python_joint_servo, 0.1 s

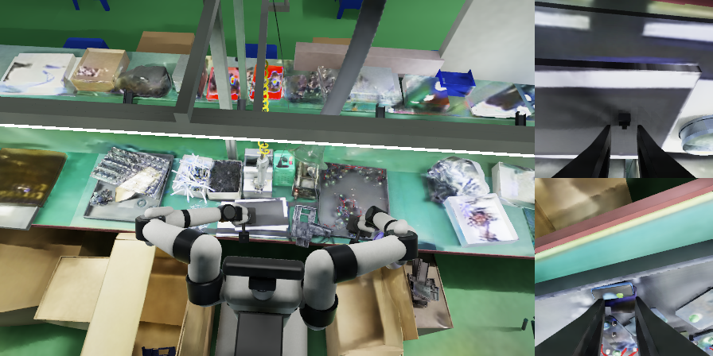R joints -62 58 -96 -74 -59 -28 -17, 359 -377 21, 13 -3 -99, 33 95 1, 24. L joints -48 49 -82 -109 -71 -8 -55, 382 112 32, 34 4 -94, -12 99 0, 20. Camera -199 -13 1343, 52 3 -86, 7 -100 1
right.servo_j([-1.084, 1.014, -1.667, -1.284, -1.033, -0.487, -0.302])
right.gripper.move(0.024)
left.servo_j([-0.836, 0.854, -1.433, -1.901, -1.243, -0.143, -0.966])
left.gripper.move(0.020)

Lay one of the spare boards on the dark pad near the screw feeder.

right.servo_j([-1.183, 1.074, -1.703, -1.409, -0.973, -0.498, -0.383])
right.gripper.move(0.021)
left.servo_j([-0.893, 0.894, -1.422, -1.946, -1.195, -0.182, -0.974])
left.gripper.move(0.021)
